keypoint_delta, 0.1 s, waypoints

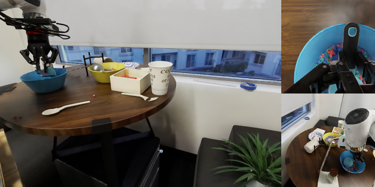R -401 160 584, 12 90 -42, -96 0 -27, 22. Camera 246, -1 42 91, 100 2 0

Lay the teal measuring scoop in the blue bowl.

R498513501476503499519503511
